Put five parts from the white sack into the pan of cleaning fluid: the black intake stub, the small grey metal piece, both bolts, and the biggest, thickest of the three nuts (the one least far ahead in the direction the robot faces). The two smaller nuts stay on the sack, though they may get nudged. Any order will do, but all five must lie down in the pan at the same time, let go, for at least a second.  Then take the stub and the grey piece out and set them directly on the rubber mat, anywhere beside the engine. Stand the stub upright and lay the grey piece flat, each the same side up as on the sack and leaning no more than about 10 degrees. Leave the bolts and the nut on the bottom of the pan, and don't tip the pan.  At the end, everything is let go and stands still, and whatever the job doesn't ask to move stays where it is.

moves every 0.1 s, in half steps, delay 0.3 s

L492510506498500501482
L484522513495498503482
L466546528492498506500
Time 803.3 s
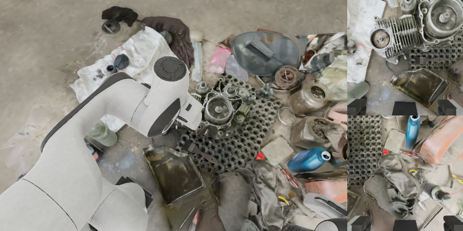C570 R611669232501600501582500443077e544584138 L498669311499600499584500446078e435583216

L455560537487498506508
L435574543486498507500
L423580546484498508500
L413584546483500507500
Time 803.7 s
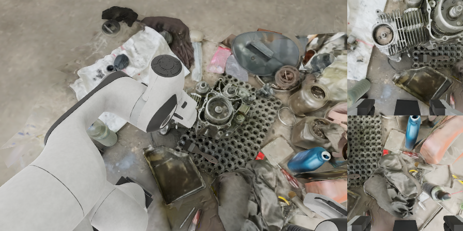C570 R611669232501600501582500443077e544584138 L493676314496600494585500447060e439581221

L411584547482500505500
L413582546484498506500
L414582545486500504500
L417588545487500506500
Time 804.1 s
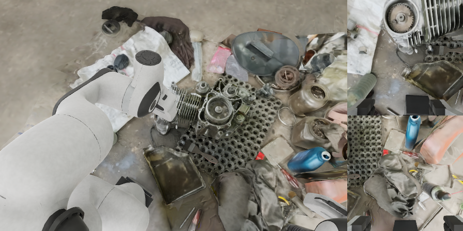C570 R611669232501600501582500443077e544584138 L476693323491598481586497449060e447577239

L419592549487500506500
L432596553489502505500
L440600554489500505500
L448606556492498506500
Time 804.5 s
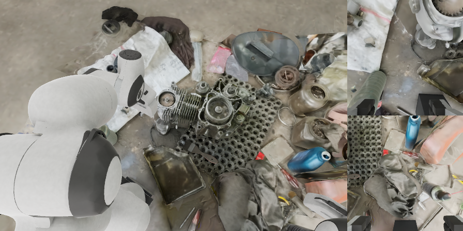C570 R611669232501600501582500443077e544584138 L457711332488595470587496450060e454580262

L453610560493500507500
L464608558494500506500
L470606556494500506500
L474596548496500505500
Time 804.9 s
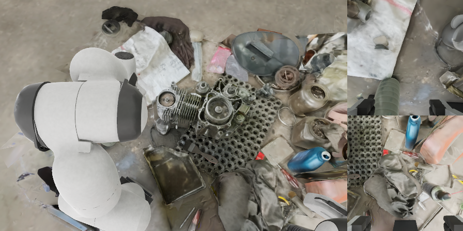C570 R611669232501600501582500443077e544584138 L444733342483592463587496451060e461592289

L481588539496500505500
L488570525
L489558517499500503500
L492538506
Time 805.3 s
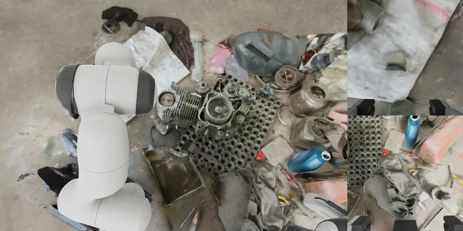C570 R611669232501600501582500443077e544584138 L437755352479589460587499451060e464611308

L496528501
L500512500
L500504500
hold
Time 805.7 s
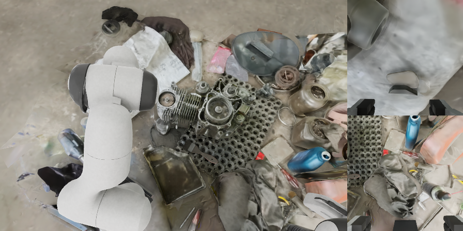C570 R611669232501600501582500443077e544584138 L435766355477589460587500451060e464621314

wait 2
L499504496498498501500
L497510492
L497512492496500501500
L497512495
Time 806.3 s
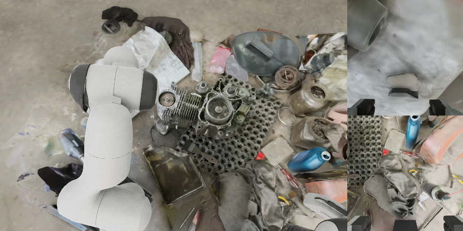C570 R611669232501600501582500443077e544584138 L435767355477589460587500451060e464622315

L497510495
L497510495498500501500
L496512493
L497514495498500501500
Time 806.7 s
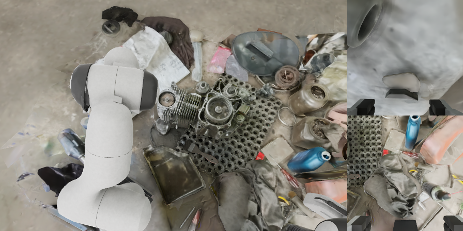C570 R611669232501600501582500443077e544584138 L434769353477588458587500451060e464623315

L497512495
L497512495
L497512495
L498510497
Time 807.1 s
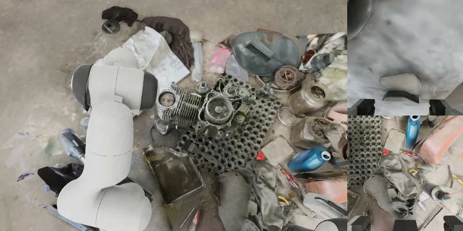C570 R611669232501600501582500443077e544584138 L434771352476587457587499451060e464625316

L498508497
L498508497
L497512495
L497514495
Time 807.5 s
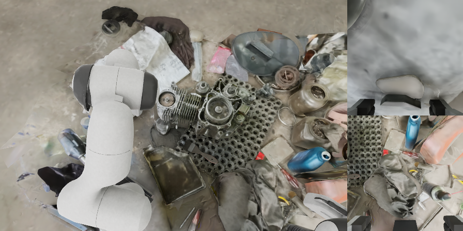C570 R611669232501600501582500443077e544584138 L433772351476587457587500451060e464626316

L500500500
hold
hold
hold
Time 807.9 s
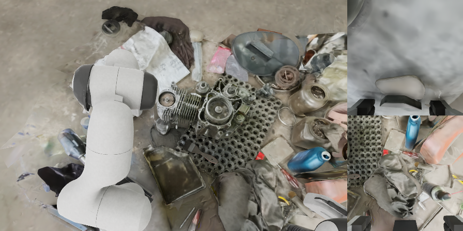C570 R611669232501600501582500443077e544584138 L433773351476587457587499451060e464626317

hold
L500500500500500500471
L500500500500500500471
L498500501500500500486
L498500501500500500490
L498500501500500500490
L498500501500500500490
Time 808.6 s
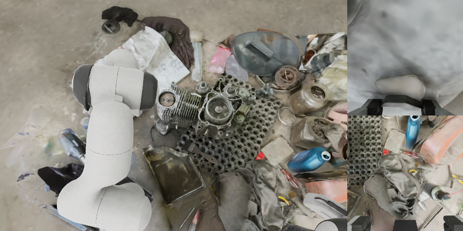C570 R611669232501600501582500443077e544584138 L433772350477587456587499452042e464626316

L500486500
L500470500
L503438491498504501490
L505418482496506501490
L518402455489514502490
L525396436484522501490
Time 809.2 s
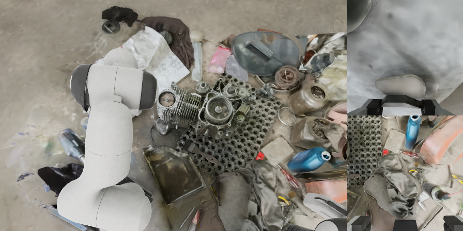C570 R611669232501600501582500443077e544584138 L433769351476587457587499451042e464622315

L536400414483526504490
L543406406487528502490
L555430394493526500490
L564448390499522498490
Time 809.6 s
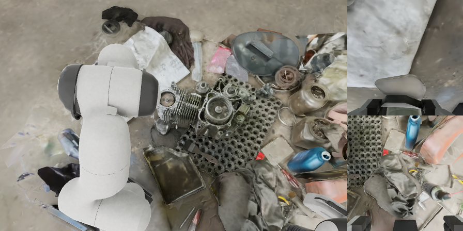C570 R611669232501600501582500443077e544584138 L437749341470583453580495441042e466606303

L572478388505520497490
L577496391509518496490
L581520394512516497490
L581530398513516498490
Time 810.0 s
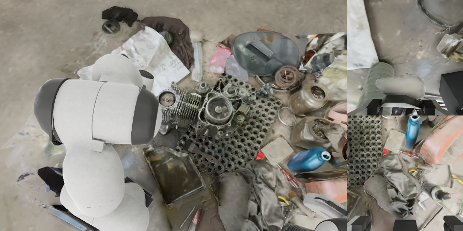C570 R611669232501600501582500443077e544584138 L449736320462581455568492427042e468591286

L584544403511514498490
L582548407508514497490
L582558410504514499490
L580562411504512499490
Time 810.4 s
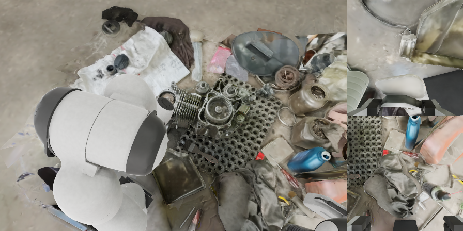C570 R611669232501600501582500443077e544584138 L466740298459585467558497418042e473587277

L577564417503512501490
L571564426503512501490
L556562444501508502490
L545560456500506500490
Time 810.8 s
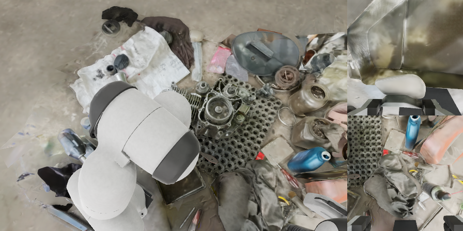C570 R611669232501600501582500443077e544584138 L483752279457587475548499412042e489595278

L522554478
L509550492
L501538497
L500528500
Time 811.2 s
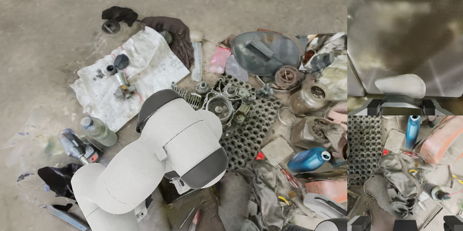C570 R611669232501600501582500443077e544584138 L494765267455587478542500409042e506608279

L500514500
L498508501
L498504501
hold
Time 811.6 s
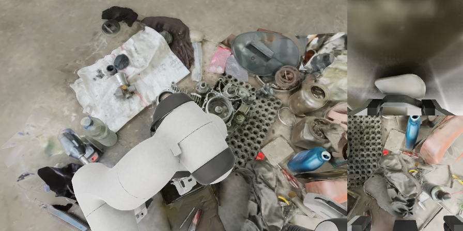C570 R611669232501600501582500443077e544584138 L495773266455587478542499409042e511616281

hold
hold
hold
L499498498501500502525
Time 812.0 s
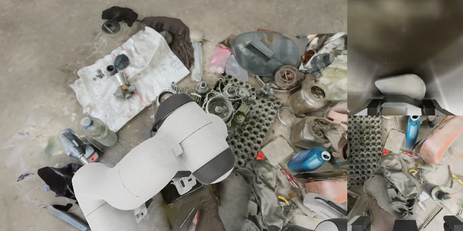C570 R611669232501600501582500443077e544584138 L495773267455587478543499410042e512617281

L499498498501500502525
L500484500500500500519
L501468502
L496448508
L492442510500498500500
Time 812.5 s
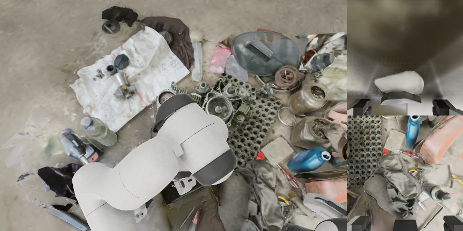C570 R611669232501600501582500443077e544584138 L495773266455587479542500409067e512616280

L475438538501488497500
L459436561500482493500
L440436590501476490500
L434436596502474489500
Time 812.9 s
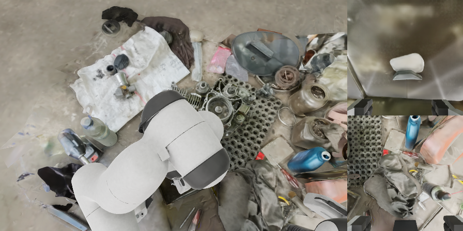C570 R611669232501600501582500443077e544584138 L494763269455587479544501410065e503606279

L435440598503476491500
L436442595503476491500
L434444596503478491500
L433446598503478491500
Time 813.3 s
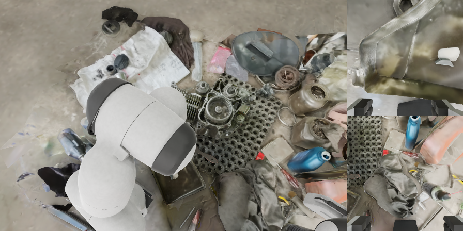C570 R611669232501600501582500443077e544584138 L482750288466590473560499420065e483593281

L431448599503478491500
L432450600505478489500
L430456601506478491500
L432460603506480491500
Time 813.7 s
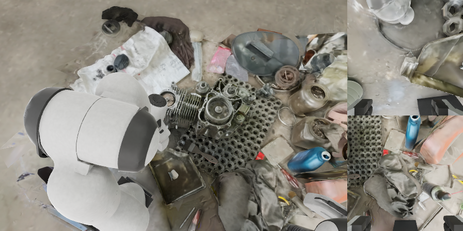C570 R611669232501600501582500443077e544584138 L468738309478593472573497432065e466586277

L435474608507480493500
L437484611508478494500
L437502614506478498500
L440512616506478498500
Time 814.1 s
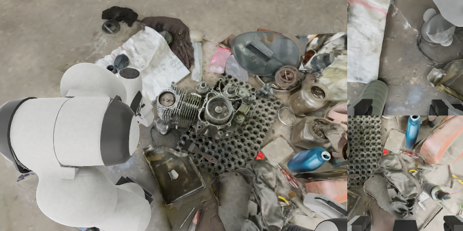C570 R611669232501600501582500443077e544584138 L453729331489596475584495445065e458585277

L443524620507478500500
L447530619508478502500
L449536618508480502500
L450538620510480501500
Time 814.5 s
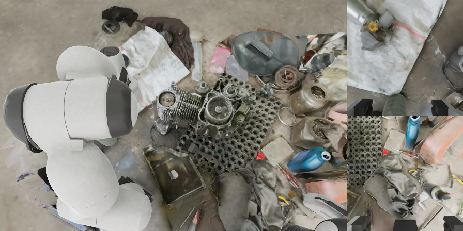C570 R611669232501600501582500443077e544584138 L439729356494598480592498461065e456592289

L447542619509482499500
L447542619511484498500
L449540615509486496500
L450540613509488496500
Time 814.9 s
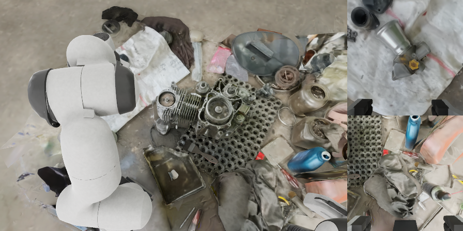C570 R611669232501600501582500443077e544584138 L428737381495599487597502475065e453606304

L455540599509490496500
L462540590509490496500
L471540565507492496500
L477538552505496497500
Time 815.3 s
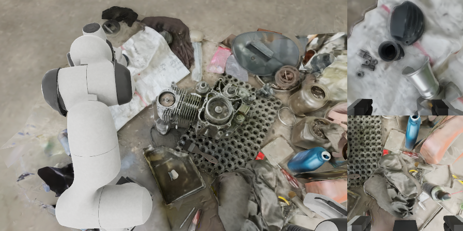C570 R611669232501600501582500443077e544584138 L417745404498600495599502485065e447624316

L488532525
L495524511
L499510503
hold
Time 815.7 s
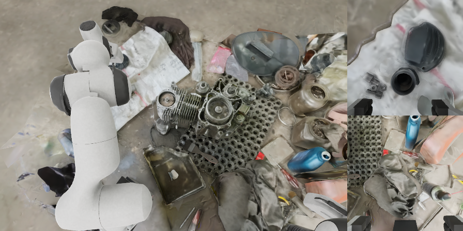C570 R611669232501600501582500443077e544584138 L411754417500600500599500489065e442639321

hold
hold
hold
hold
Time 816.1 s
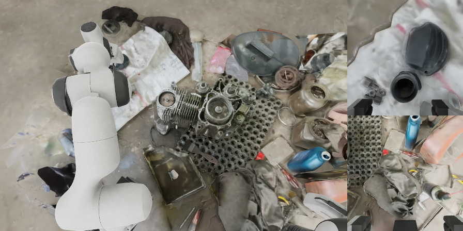C570 R611669232501600501582500443077e544584138 L411756418500600500599500489065e441643322

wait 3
L501516502
L503534501
L504556502499498498500
L502564503
L499548506
L499530503
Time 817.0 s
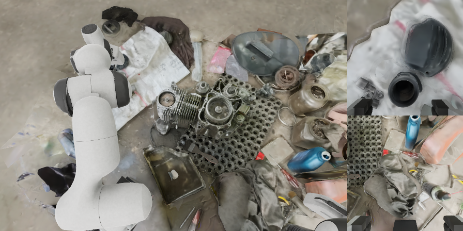C570 R611669232501600501582500443077e544584138 L411761418500600499599500490065e441646322

L501508504
L501500502
hold
hold
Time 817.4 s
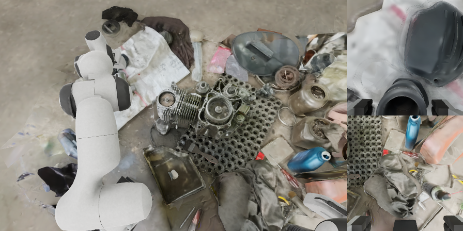C570 R611669232501600501582500443077e544584138 L411770418501600499600499491065e440655323

hold
L499498498500500500471
L499498498500500500471
L500498500500500500485
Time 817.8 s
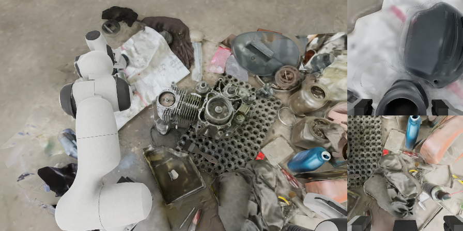C570 R611669232501600501582500443077e544584138 L411770418501600499600499491065e440655323

L500498500500500500491
L500498500500500500491
L500500500500500500491
hold
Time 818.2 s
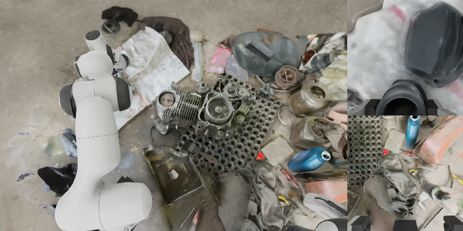C570 R611669232501600501582500443077e544584138 L411770418501600499600499491046e440654323

hold
L500484500
L500468500
L502444499
L502432496
L509424475497504502490
L518422455495508503490
L534418425494510502490
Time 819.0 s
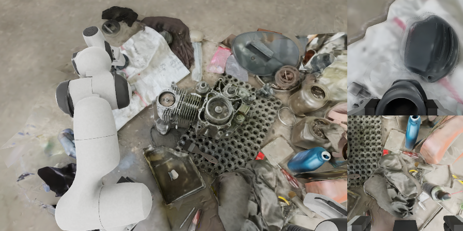C570 R611669232501600501582500443077e544584138 L411762418501600500600499491046e441647322

L542416407496512501490
L548426391494512499490
L548434389494514499490
L552450386495514496490
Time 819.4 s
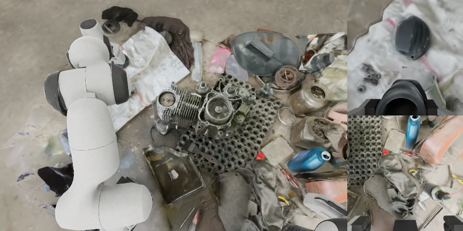C570 R611669232501600501582500443077e544584138 L417745408501600496599499485046e445627316

L552454384496514493490
L555466380496514491490
L557472383498514489490
L562484384498512489490
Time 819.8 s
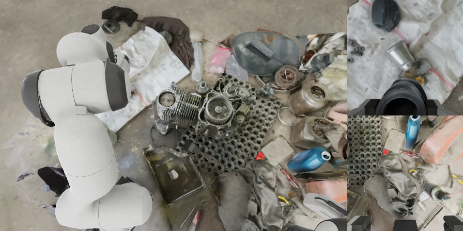C570 R611669232501600501582500443077e544584138 L428731385503600491597495474046e449604303

L564490383498512489490
L567500384498512489490
L569506387499512491490
L573518389498512494490
